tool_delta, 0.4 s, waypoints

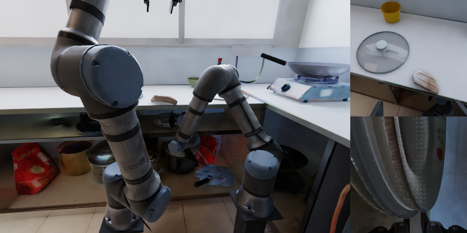R 66 494 1225, 6 37 93, 2 -93 37, 17. L -61 -138 760, -23 77 60, 94 0 35, 88. Camera 935, 0 35 94, 100 0 0

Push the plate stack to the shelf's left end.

R507500501500500500501 L500499500501500499499
